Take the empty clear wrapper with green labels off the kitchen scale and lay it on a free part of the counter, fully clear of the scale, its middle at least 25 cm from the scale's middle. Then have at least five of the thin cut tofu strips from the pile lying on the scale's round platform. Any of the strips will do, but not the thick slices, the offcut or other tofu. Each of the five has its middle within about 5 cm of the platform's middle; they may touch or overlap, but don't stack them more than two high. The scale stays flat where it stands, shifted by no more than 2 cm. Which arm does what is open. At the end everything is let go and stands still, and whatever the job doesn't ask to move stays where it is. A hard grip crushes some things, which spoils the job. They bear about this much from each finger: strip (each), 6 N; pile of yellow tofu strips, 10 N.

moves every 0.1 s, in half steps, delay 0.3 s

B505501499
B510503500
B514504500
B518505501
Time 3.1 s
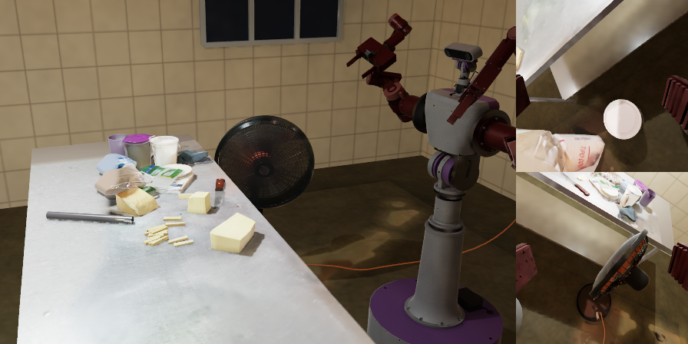C520 R605600860423553465441461571092e646625946 L643599643442577473514542590092e695602597 E500524

B519506501
B519506501
B519506501
B519506501
B519506501
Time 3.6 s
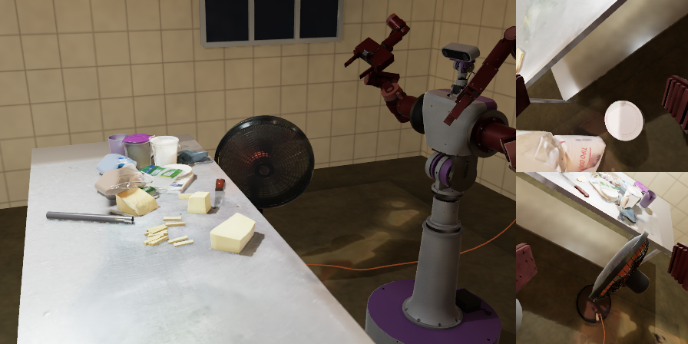C520 R601600857423553465441461571092e643625944 L639599640441577474514542590092e692602595 E500524

B519506501
B519506501
B519506501
B519506500
B519506500
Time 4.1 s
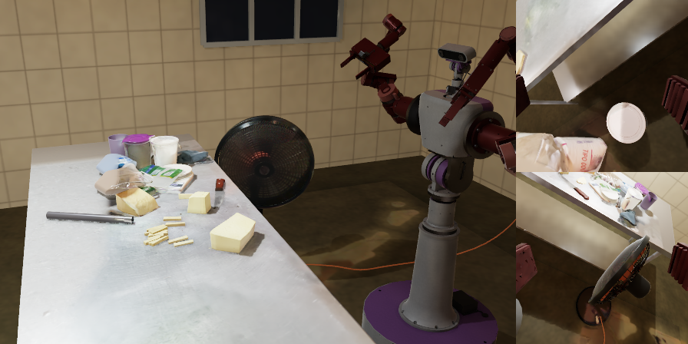C520 R596600853423553465441461571092e638625940 L635598636441577474514542590092e687602591 E500524

B519506501
B520506501
B520506501
B520506501
B519506501
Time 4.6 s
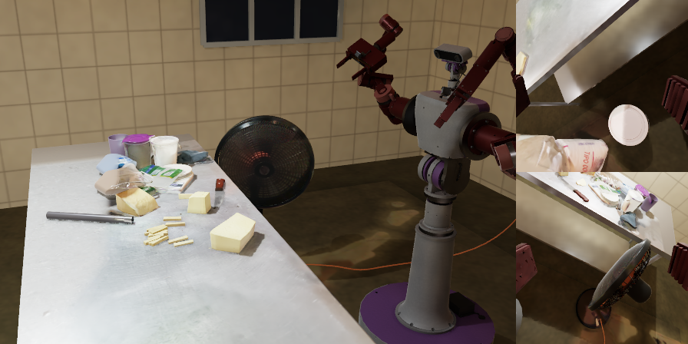C520 R591600850423553465441461571092e633625936 L630598632441577474514542590092e683602587 E500524

B519506501
B519506501
B519506501
B519506501
B519506501
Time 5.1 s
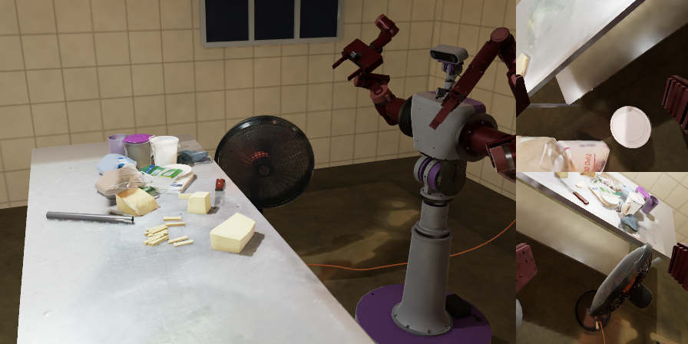C520 R586600845423553465441461571092e628625932 L625598628441577473514542590092e678602583 E500524

B519506501
B519506501
B519506501
B519506501
B519506501
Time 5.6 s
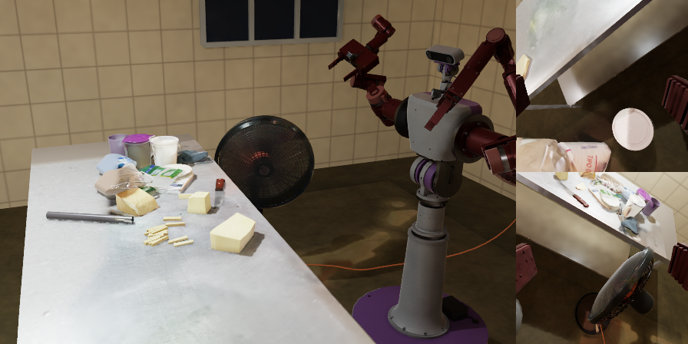C520 R581600842423553465441461571092e623625928 L621598625442577473514542590092e674602579 E500524

B519506501
B520506501
B520506501
B520506501
B519506501
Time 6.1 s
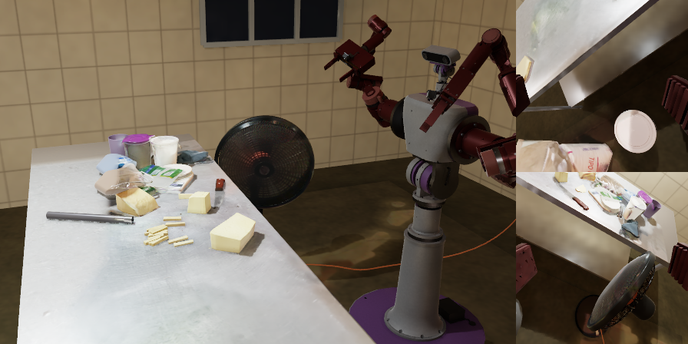C520 R576600837423553465441461571092e618625924 L616598621442577473513542590092e669602576 E500524

B519506501
B519506501
B519506501
B519506501
B519506501
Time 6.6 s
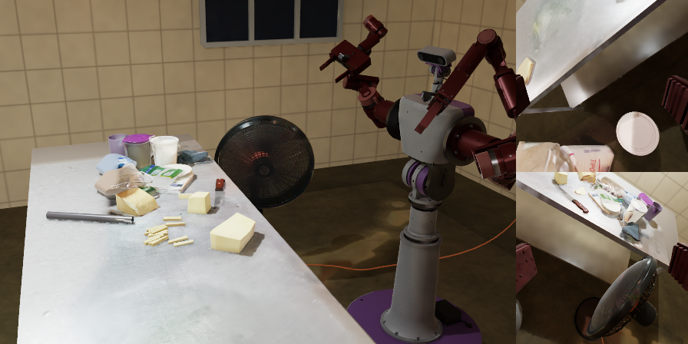C520 R571600833423553465441461570092e613625920 L612598617442577473513542590092e665602572 E500524

B519506501
B519506501
B519506501
B520506501
B520506501
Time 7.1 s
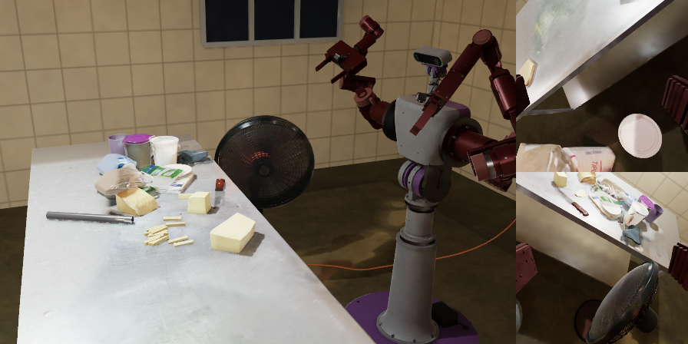C520 R566600829423553464441461570092e607625916 L607598612442577473513542590092e660602567 E500524

B520506501
B519506501
B519505501
B519505501
B519505501
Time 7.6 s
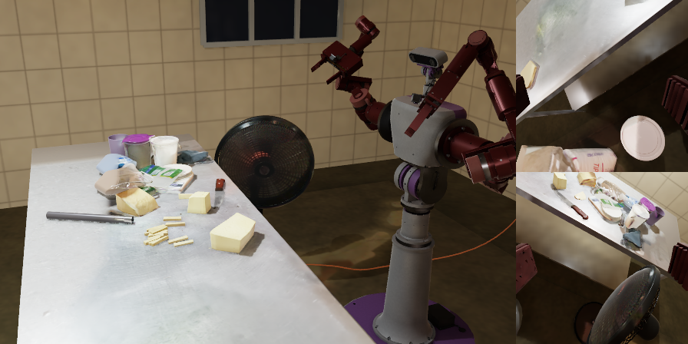C520 R561600825423553464440461570092e602625912 L603598609442577473513542590092e656602564 E500524

B519506501
B519506501
B519506501
B519506501
B519506501
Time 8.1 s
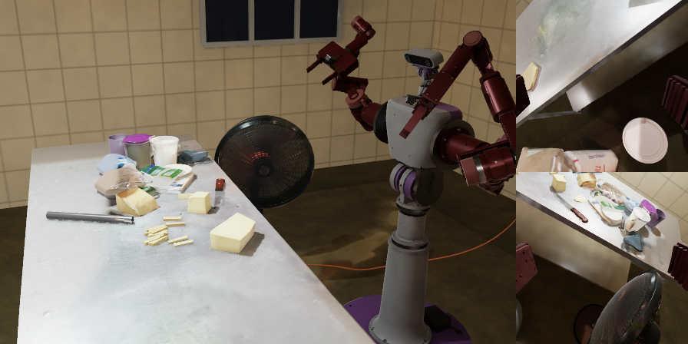C520 R556600821423553464440461570092e597625908 L598598604442577473513542590092e651602560 E500524

B519506501
B520506501
B520506501
B520506501
B519506501
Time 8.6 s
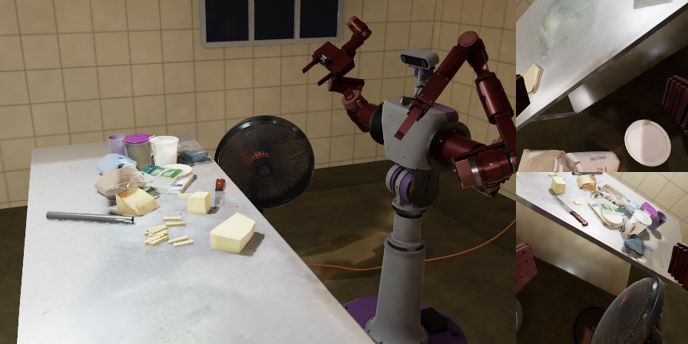C520 R552600817423553464440461570092e592625904 L594598601442577473512542590092e647602556 E500524

B519506501
B519506501
B519506501
B519506501
B519506501
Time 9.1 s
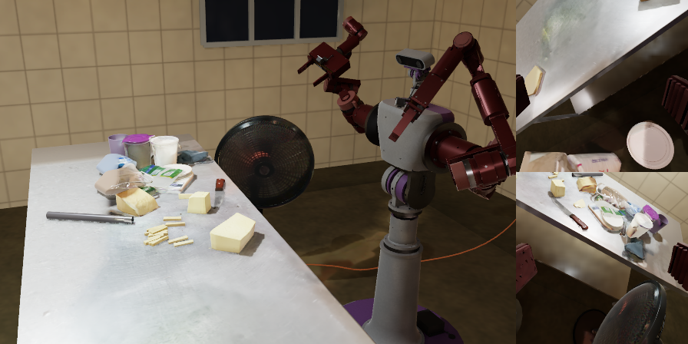C520 R547600813423553464440461570092e587625900 L589598597442577472512542590092e643602552 E500524

B519506501
B519506502
B519506501
B520506501
B519506501
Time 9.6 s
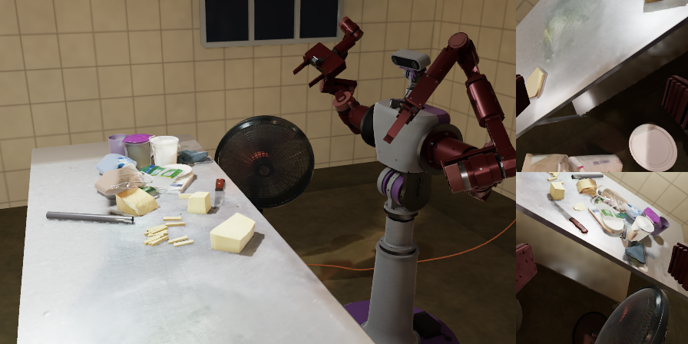C520 R542600809423553464440461570092e582625896 L585598593442577472512542590092e638602548 E500524

B520506501
B519506501
B519506501
B519506501
B519506501
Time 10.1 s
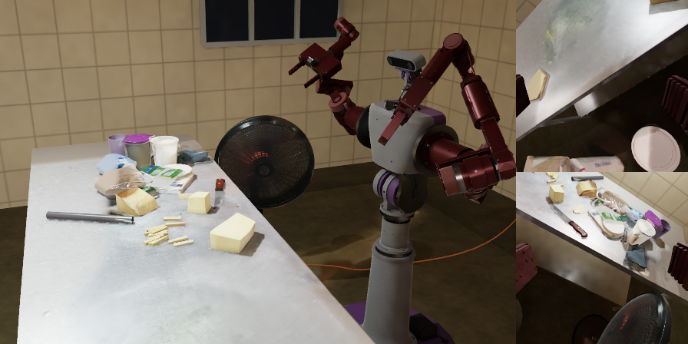C520 R537600805423553463440461569092e577625892 L580598589442577472512542590092e634602545 E500524

B519506501
B520506501
B520506501
B520506501
B519506502
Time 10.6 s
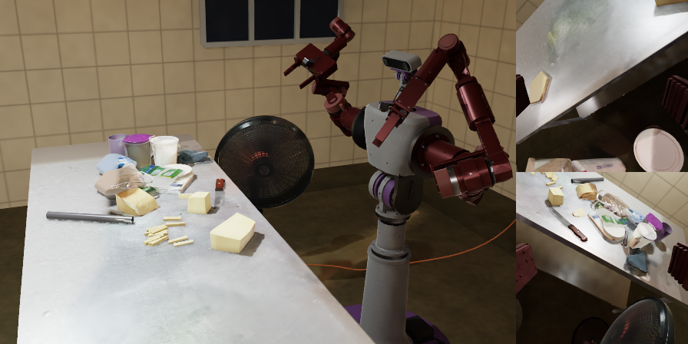C520 R532600801424553463440461569092e572625888 L576598585442577472512542590092e630602541 E500524

B519506501
B519506501
B519506501
B519506501
B519506501
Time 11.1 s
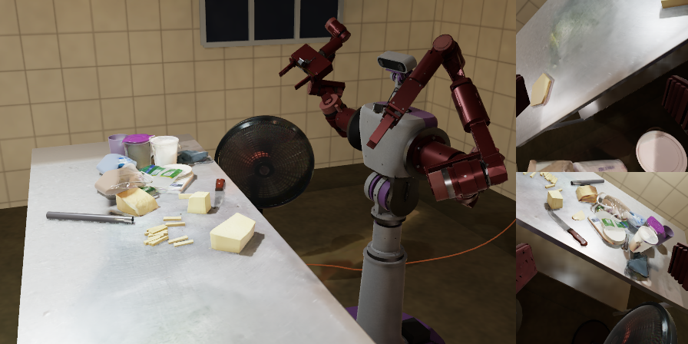C520 R527600796424553463439461569092e566625884 L571598580442577472511542590092e625602536 E500524

B519506501
B519506501
B520506501
B520506501
B520506501
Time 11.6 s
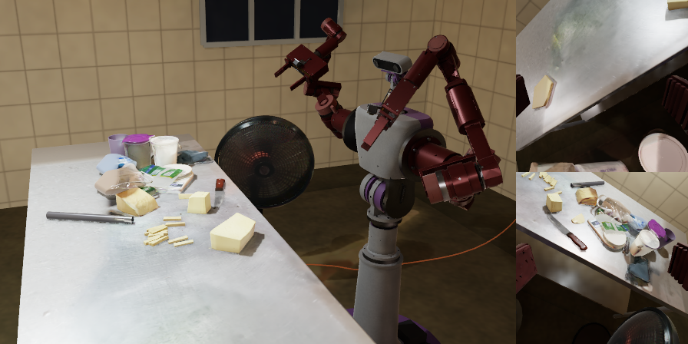C520 R522600792424553463439461569092e562625880 L567598576442577472511542590092e621602533 E500524

B519506501
B519506502
B519506502
B519506501
B519506501
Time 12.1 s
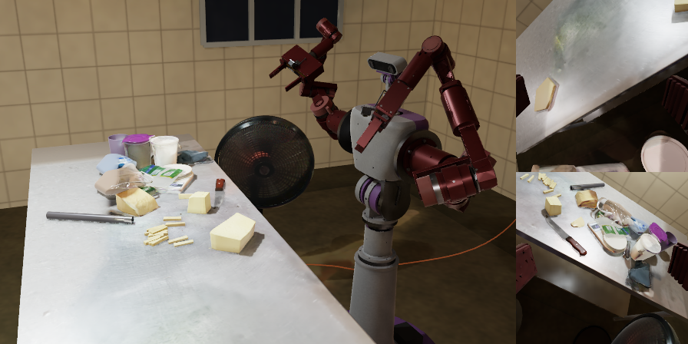C520 R517600788424553463439461569092e556625876 L563598572442577472511542590092e617602529 E500524

B519506501
B519506501
B519506501
B519506501
B519506501
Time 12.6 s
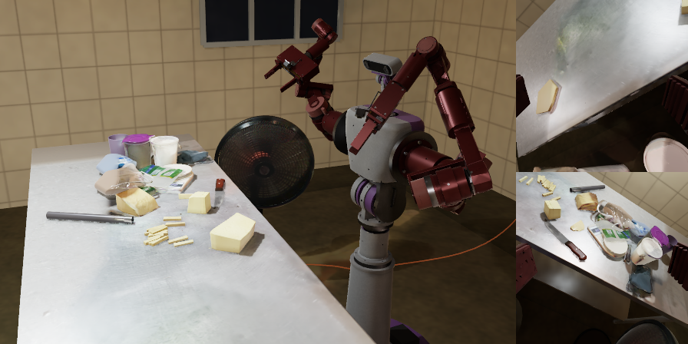C520 R512600784424553463439461569092e551625872 L558598568442577472511542590092e613602525 E500524

B520505501
B520505501
B520506501
B519506501
B519506501
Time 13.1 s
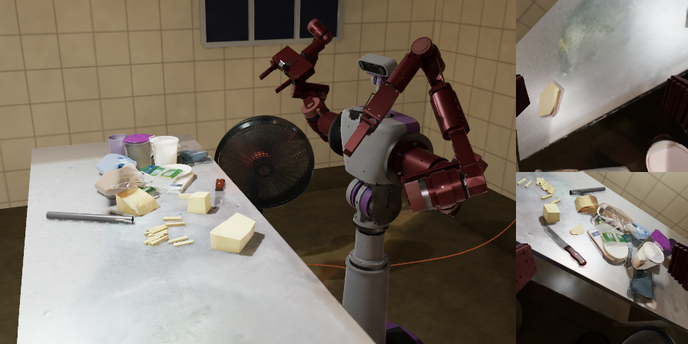C520 R507600780424553462439461569092e546625868 L554598564442577471511542590092e608602521 E500524

B519506501
B519506501
B519506501
B515505501
B510503501
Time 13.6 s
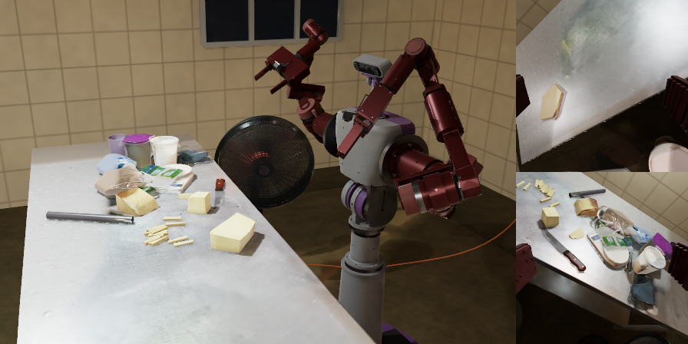C520 R502600775424553462439461569092e541625863 L549598560442577471510542590092e604602517 E500524

B505502501
hold
hold
hold
hold
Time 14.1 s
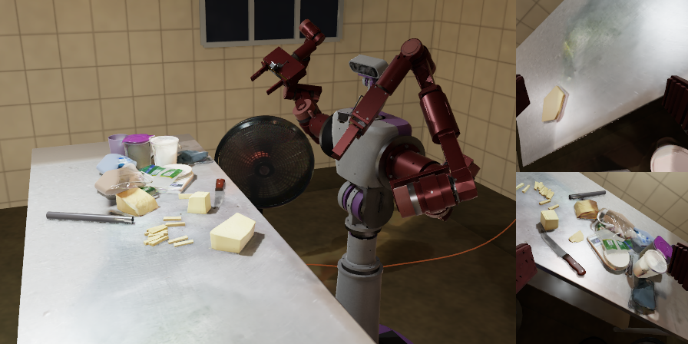C520 R500600773424553462438461568092e539623861 L547598558443577471510542590092e602602515 E500524

R497500501500502500500e503496499
R487502500502508496500e513484501
R473504501502516492500e524466500
R459508503503524488500e535448496
R445512505507532485500e541428493
R435518507509536485500e543406483
R425524509515540487500e542390471
R419528513519544487500e534372456
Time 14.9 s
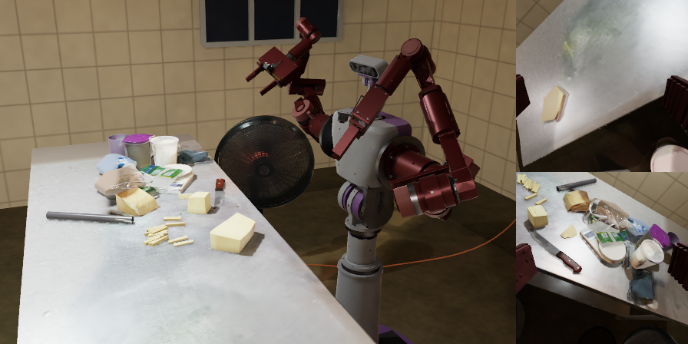C520 R491602774423560476448464577092e544613859 L547598558443577471510542590092e602602515 E500524

R414534515525544489500e521358437
R408540517531542495500e506352417
R407544516536540499500e489350396
R408546513539534501500e468354375
R409550506545524503500e448366355
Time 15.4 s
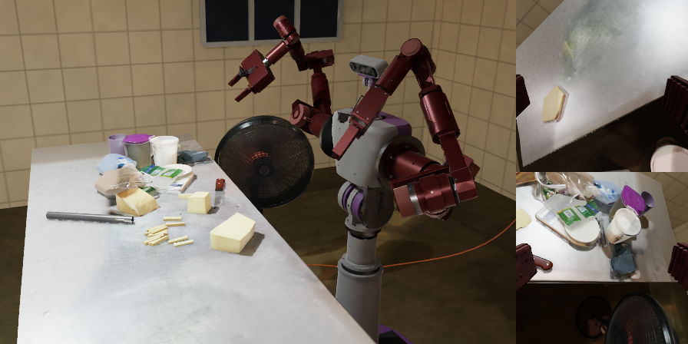C520 R467611777428566522480450584092e549578841 L547598558442577471510542590092e602602515 E500524

R409554497548516507500e430384337
R409560487548508507500e415406322
R414568476548498505500e406432313
R420576463547490504500e402460307
R429586449543482502500e401488309
